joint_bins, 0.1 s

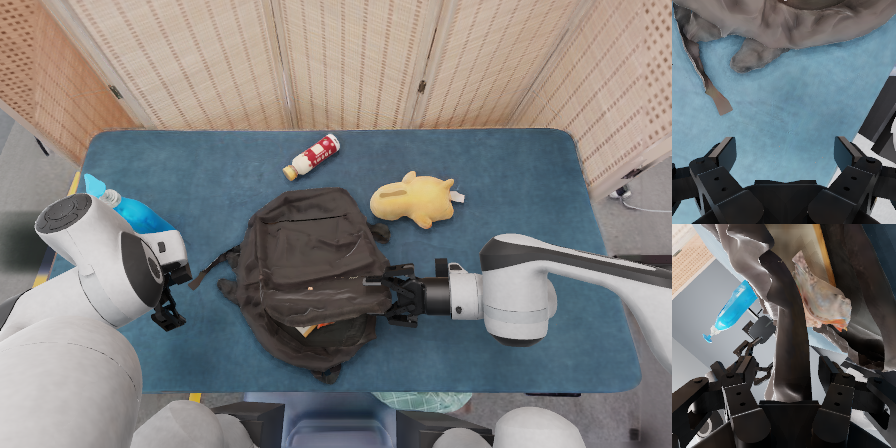R joints 92 -51 -109 -162 48 146 -61, 313 -54 127, 1 97 -24, -72 -16 -68, 58. L joints 53 -28 -40 -166 -24 131 53, 279 343 146, -15 -5 -99, -87 -46 15, 85. Camera 150 6 878, 40 3 -92, 5 -100 -1

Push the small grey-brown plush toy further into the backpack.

128 128 128 128 128 128 128 180 128 128 128 128 128 128 128 254
